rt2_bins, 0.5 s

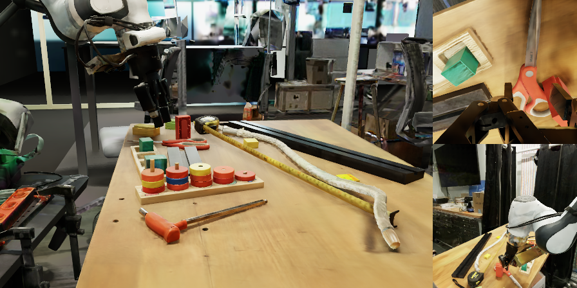R 431 171 60, 26 -8 -96, 19 98 -3, 40. Camera 600 -754 265, -4 96 -27, 100 5 0

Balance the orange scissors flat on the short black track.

0 130 128 113 129 128 127 128
